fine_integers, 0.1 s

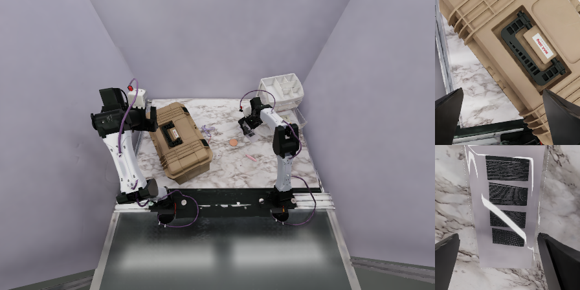R 461 -191 44, 27 24 -93, 63 -78 -2, 85. L 269 339 371, 70 -12 -71, -17 -99 0, 86. Camera -173 42 953, 49 -2 -87, -2 -100 1
46087,-19144,4407,-27888,-9749,-5202,8540,26862,33879,37149,28359,-2407,11748,8624

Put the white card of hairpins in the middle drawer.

46268,-19777,4028,-28101,-9614,-5248,8605,26847,33874,37134,28365,-2401,11727,8700
